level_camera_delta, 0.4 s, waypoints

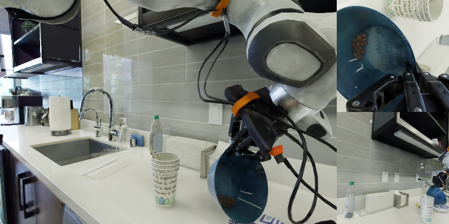R 163 142 480, -34 70 63, -33 -72 61, 4. Camera 341, 0 9 100, 100 -1 0

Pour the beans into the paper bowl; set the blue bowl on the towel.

R519498476519499510496
